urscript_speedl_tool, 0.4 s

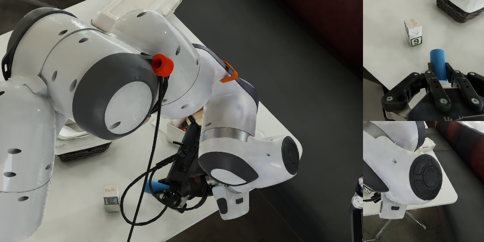R -38 1122 717, -68 70 24, 31 -2 95, 29. Camera 1163, 0 78 63, 100 0 0

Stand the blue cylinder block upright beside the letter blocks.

speedl(in_tool([0.043, -0.013, 0.001, 0.01, 0.01, -1.37]), a=5)
rq_move(255)
